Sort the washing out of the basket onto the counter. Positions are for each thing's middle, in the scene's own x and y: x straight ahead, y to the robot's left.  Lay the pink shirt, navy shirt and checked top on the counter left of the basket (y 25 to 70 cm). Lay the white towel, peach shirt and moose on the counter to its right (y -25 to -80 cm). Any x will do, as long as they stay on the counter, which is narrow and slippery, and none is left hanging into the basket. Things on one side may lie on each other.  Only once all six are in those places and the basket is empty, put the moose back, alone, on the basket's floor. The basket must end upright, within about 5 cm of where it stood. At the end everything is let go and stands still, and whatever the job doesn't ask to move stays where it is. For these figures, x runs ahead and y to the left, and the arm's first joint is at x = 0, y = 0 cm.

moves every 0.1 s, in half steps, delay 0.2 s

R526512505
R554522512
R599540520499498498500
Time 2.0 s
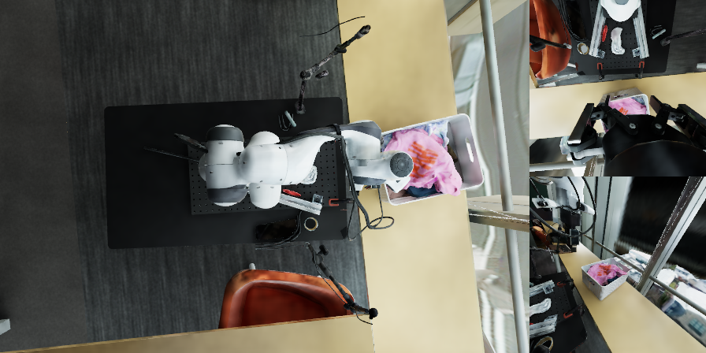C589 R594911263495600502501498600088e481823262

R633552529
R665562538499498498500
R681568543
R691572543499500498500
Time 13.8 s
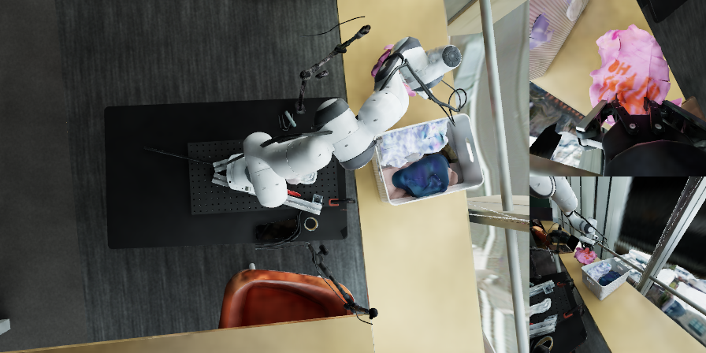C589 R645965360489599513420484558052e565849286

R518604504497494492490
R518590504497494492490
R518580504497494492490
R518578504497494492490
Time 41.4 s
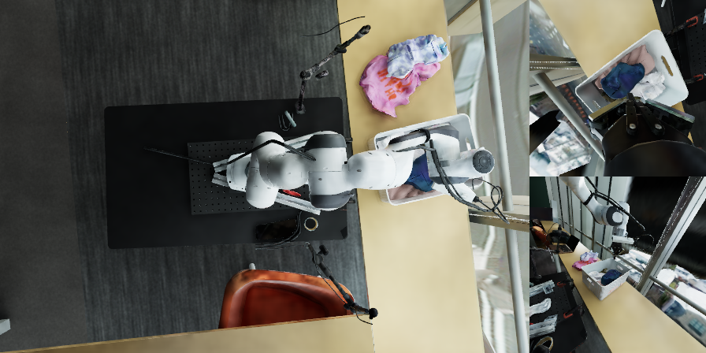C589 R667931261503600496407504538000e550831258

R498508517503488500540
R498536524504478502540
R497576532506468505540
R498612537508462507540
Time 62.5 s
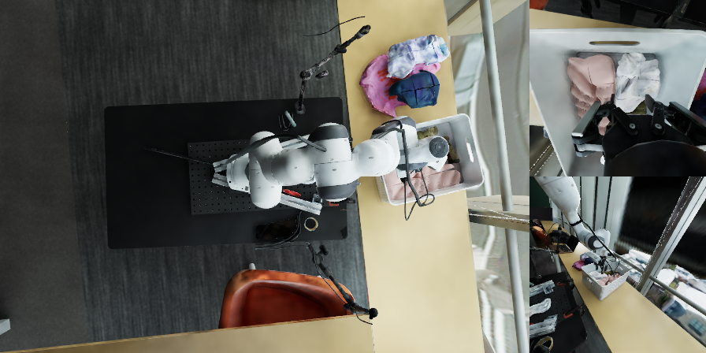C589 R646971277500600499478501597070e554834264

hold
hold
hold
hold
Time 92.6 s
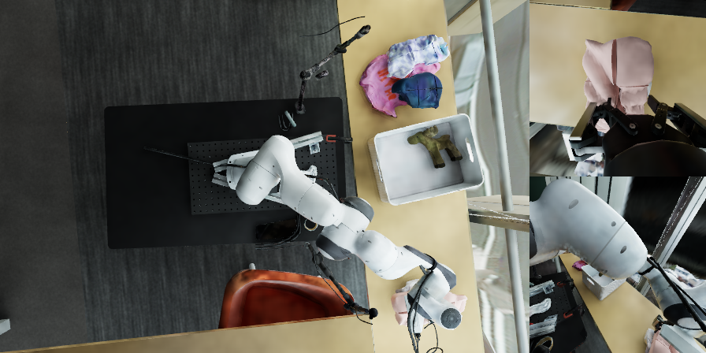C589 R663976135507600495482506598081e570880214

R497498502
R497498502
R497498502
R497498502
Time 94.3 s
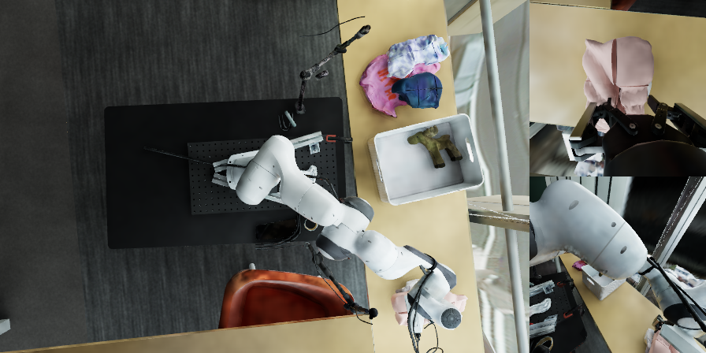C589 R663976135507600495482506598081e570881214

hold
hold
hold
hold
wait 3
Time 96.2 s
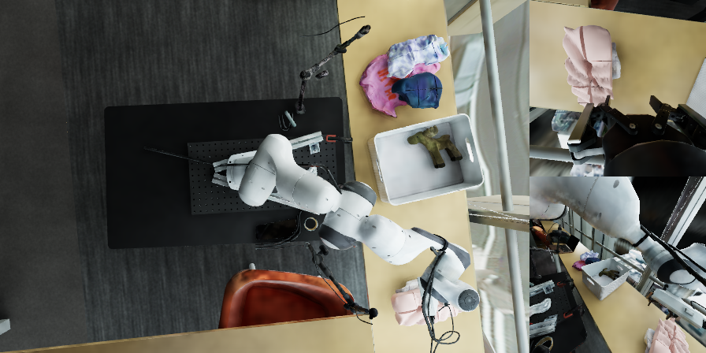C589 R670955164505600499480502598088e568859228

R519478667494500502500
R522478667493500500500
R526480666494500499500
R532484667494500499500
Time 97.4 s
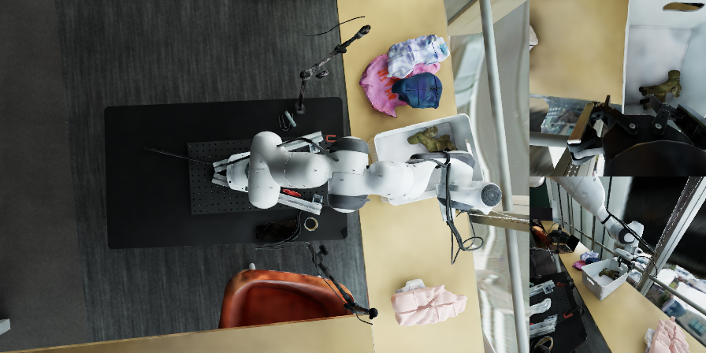C589 R680950248501600502476499597088e567845258

R557498663
R563518648
R563538635494502499500
R560574598
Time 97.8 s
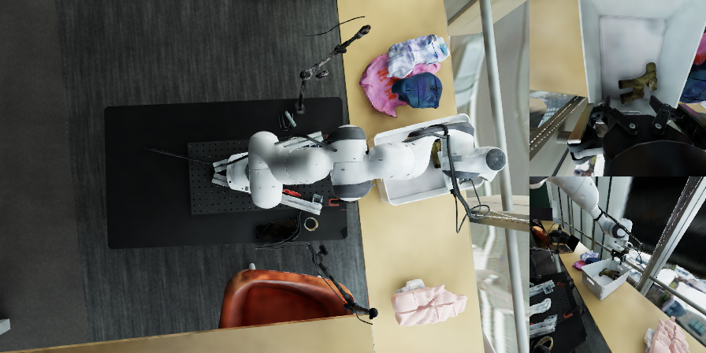C589 R682949275500600502475498597088e568847266

R555602566494502499500
R552624528494504499500
R550636507495504496500
R550628497495504494500
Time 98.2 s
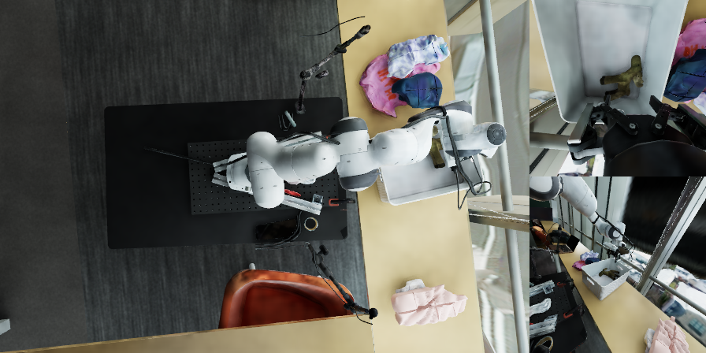C589 R684959290497600502474497597088e573854271

R549616495497504492500
R548576496496504491500
R548540496496504491500
R546514498496502491500
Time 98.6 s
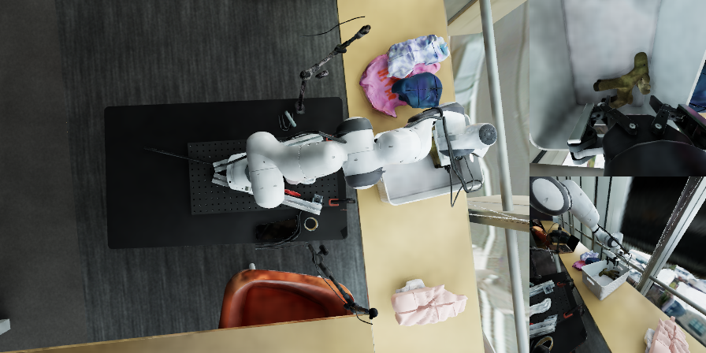C589 R684977290496600502475498597088e578862272

R546502498497502492500
R543502497497502492500
R538506496497502492500
R533508497498502494500
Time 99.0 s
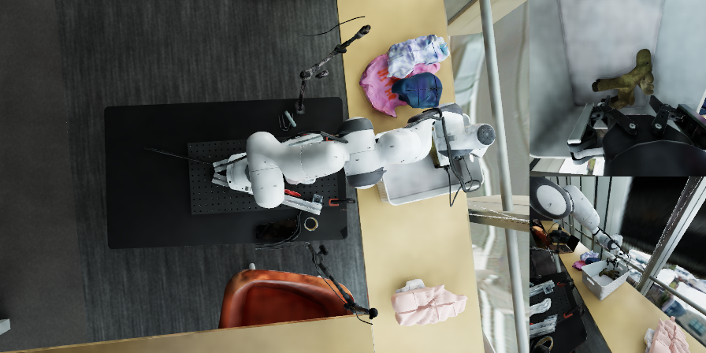C589 R686977290497600501475498597088e579864273

R528506501
R525498503
R520492503
R510490503
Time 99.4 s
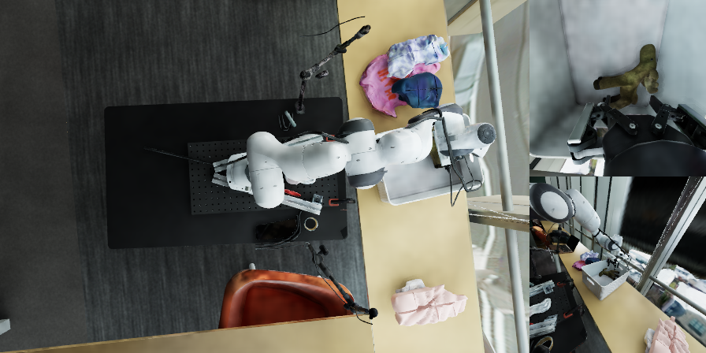C589 R689980289499600500475500597088e580867272

R504492502
R497496502
R494498502
R493500500
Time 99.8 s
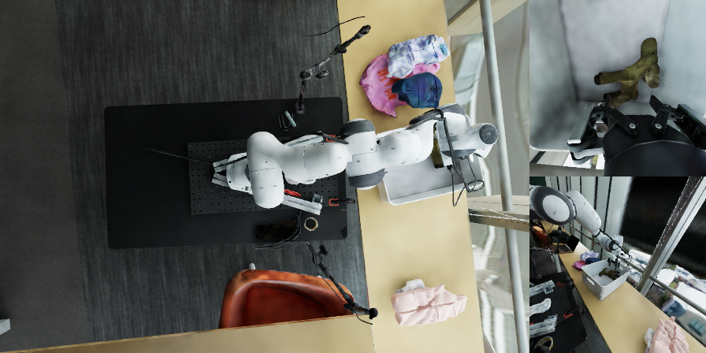C589 R691979289500600500476500597088e581868272

R494500499
R493500498
R494500499
R493500498
R493500498
R494500499
R494500499
R496498498
R497496500
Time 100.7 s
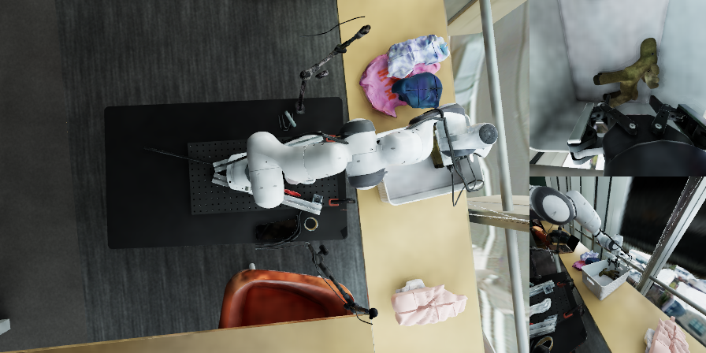C589 R690979289500600500476500597088e581868272

R497496500
R499496498
R507518502
R513538507
R515554506
R519566508
R520570507
R523568507
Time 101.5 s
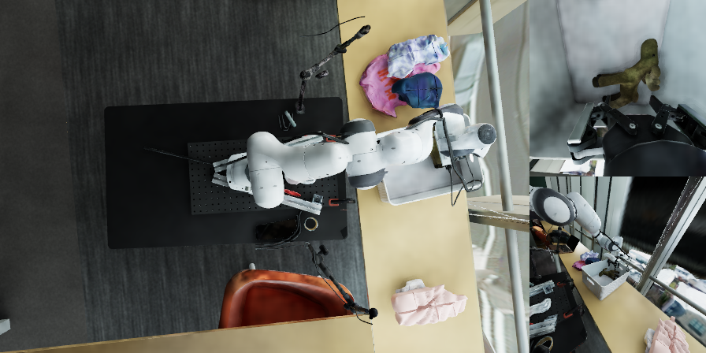C589 R689983289499600500475500597088e581870272

R526564508
R526562508
R526560508
R525560506
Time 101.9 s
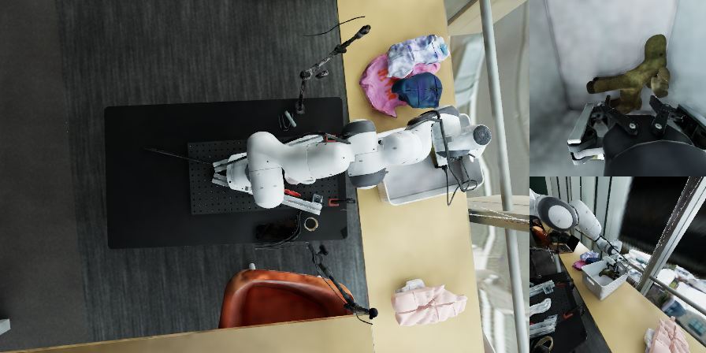C589 R689992289499600500475499597088e583874272

R525546506
R525532506
R525520506499500498460
R523512507499500498460
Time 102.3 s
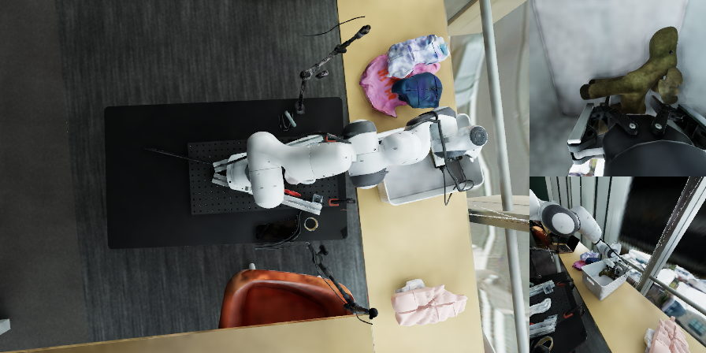C589 R689998290499600500475499597088e584878273

R522510506499500498460
R518510504499500498460
R513510500499502498460
R510510500499502498460
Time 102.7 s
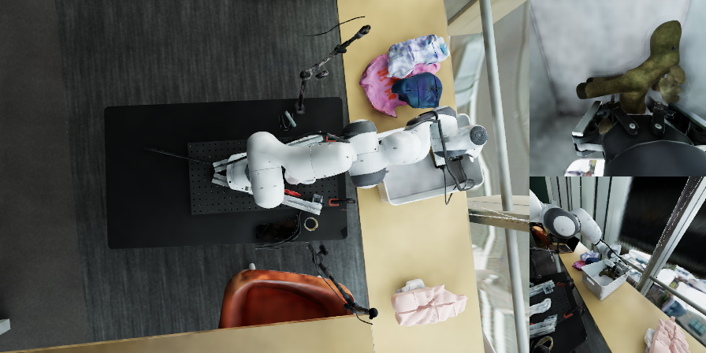C589 R691998290500600500475499597068e585880273

R510510500499502498460
R510510500499502498460
R510510500
R510510500
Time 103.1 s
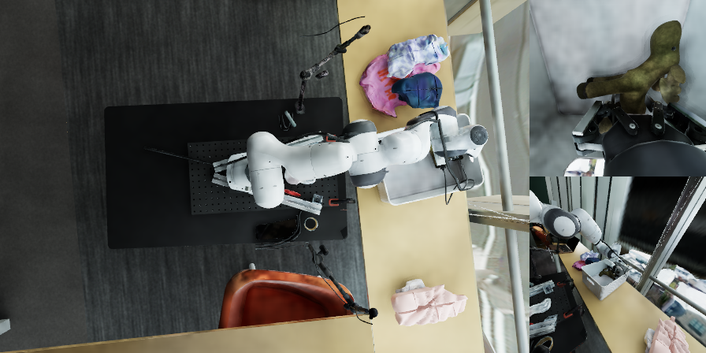C589 R691998290500600500475500597067e585880273

R510510500
R510510500
R510484500
R510460500
R509434498
R505410496
R496384491
R486368485
R473346478
R460332470
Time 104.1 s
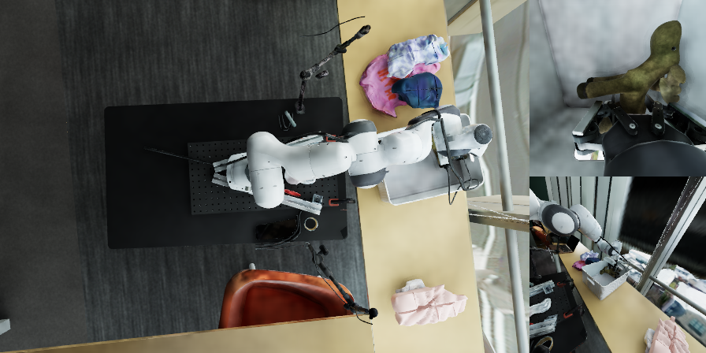C589 R693988291501600500476500597067e583875273

R448326464
R441326462
R440348465499498506490
R444370470499498506490
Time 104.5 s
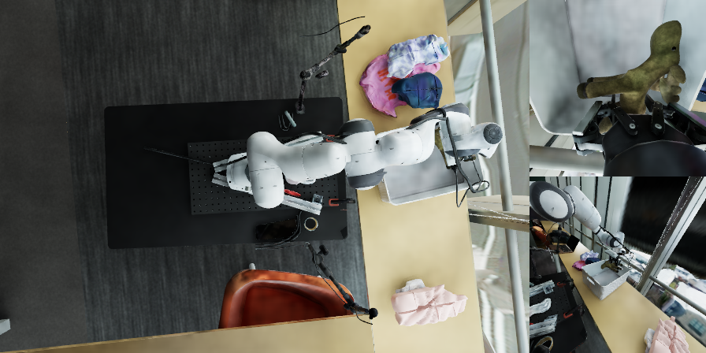C589 R691963287502600500477501597067e577861271

R453416478501496504490
R462452486501496504490
R470478490501494504490
R476488491501494504490
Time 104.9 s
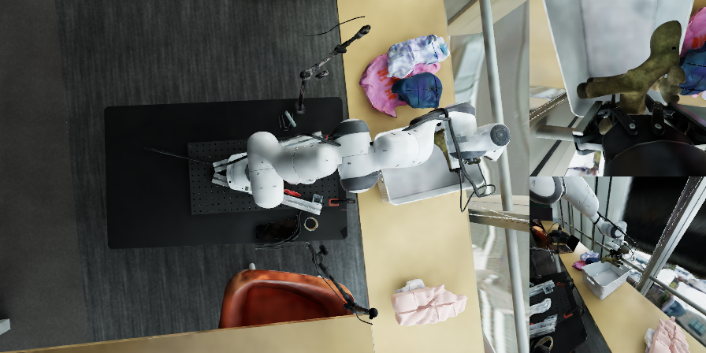C589 R688951285502600499478501598067e573853270

R480486493501494504490
R484482492
R485480494
R489482496
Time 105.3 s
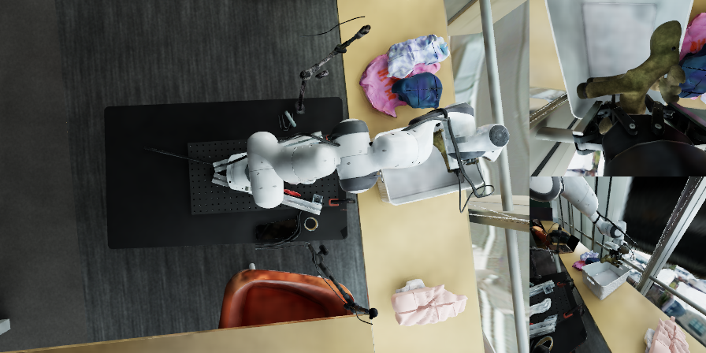C589 R686952284500600499477501597066e572852269

R492488499
R495494504
R498502504
R501506504
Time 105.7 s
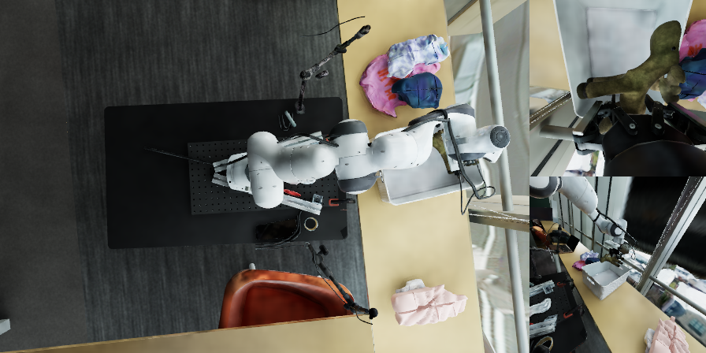C589 R685949283500600499475501597066e571850269

R502506506
R504504505
R505502504
R507502502
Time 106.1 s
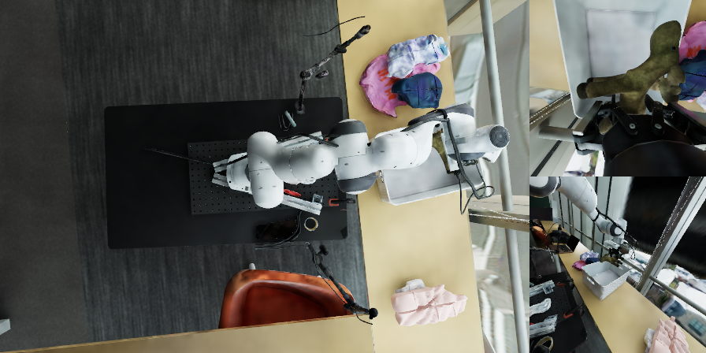C589 R684950283499600499475501597066e570850269

R506502501
R507502502
R507502502
R507502502
R507502502
R507502502
R507502502
R507502502
R507502502
R504502472
R499500443500502497490
R492500398
R484500361
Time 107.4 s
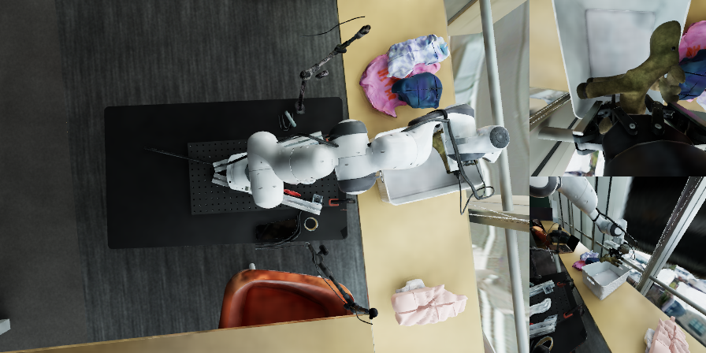C589 R685950280499600500476500597066e571850267

R473500337500502500490
R462496325
R458492326
R453488330500500500490
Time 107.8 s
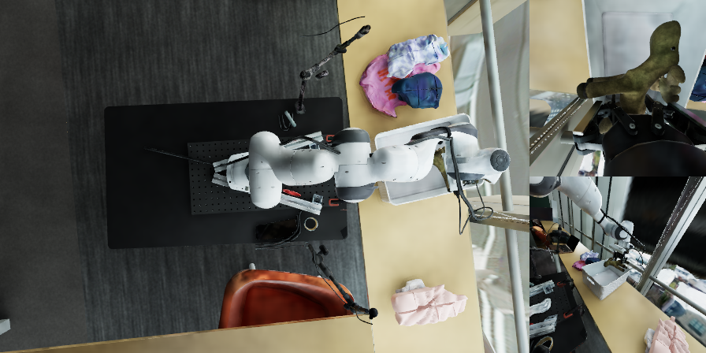C589 R685951259499600500478500598066e571850261

R454490334
R455494336499500498490
R457510339
R459528340499500498490
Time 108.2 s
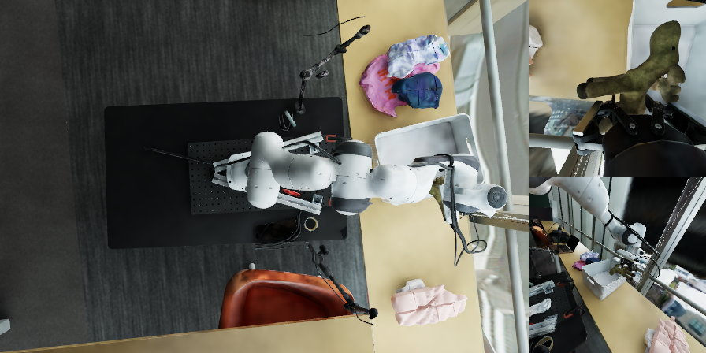C589 R682951231499600500480500598066e569849252

R463558352
R470584359500500500490
R477612371
R485630381500500500490
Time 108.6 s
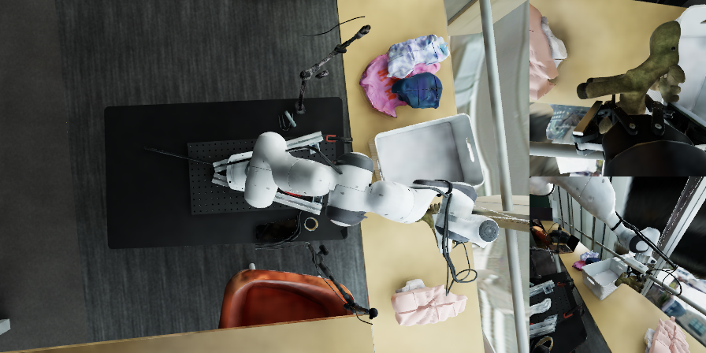C589 R676956207500600500481500598066e569852243

R493632392
R499628400
R505620428
R512612453
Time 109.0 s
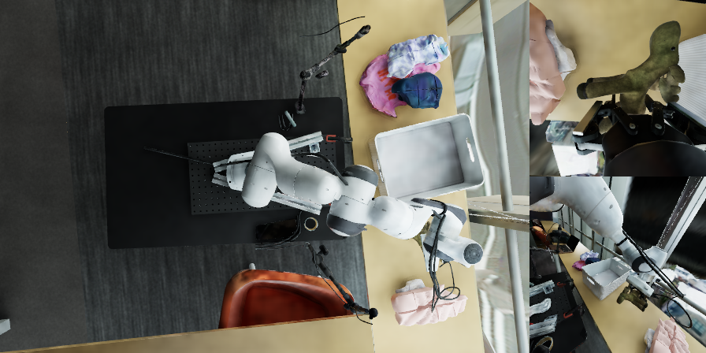C589 R672976190499600501483498598066e573861235

R516594478
R517578492
R515564496
R513558497
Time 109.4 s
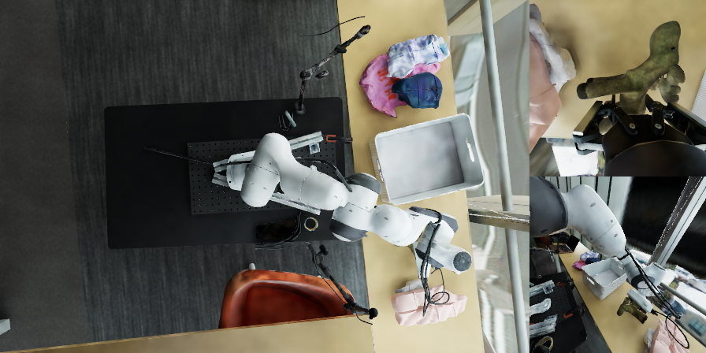C589 R671992184499600501483498598066e577872231

R513536497
R512520496
R510506497498498497522
R506508498499498498522
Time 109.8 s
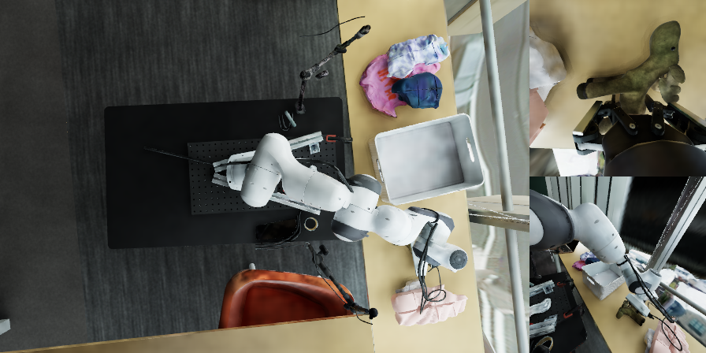C589 R672999184499600501483499598066e578877230

R504508499499498498522
R504506499499498498516
R504504499497498500507
hold
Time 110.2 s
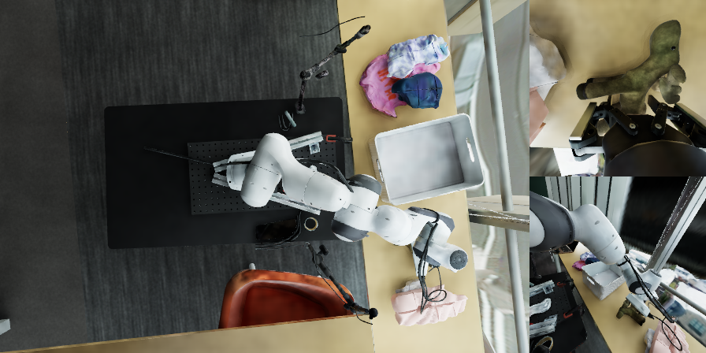C589 R673999184500600501483499598088e578877230

hold
hold
hold
R498500497
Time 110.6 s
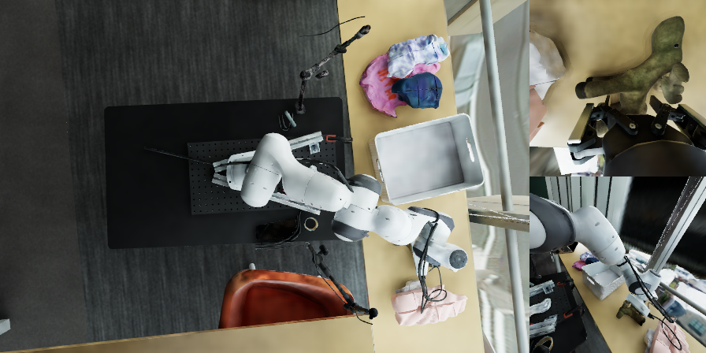C589 R673999184500600501482499598088e579878230

R498500497
hold
hold
hold
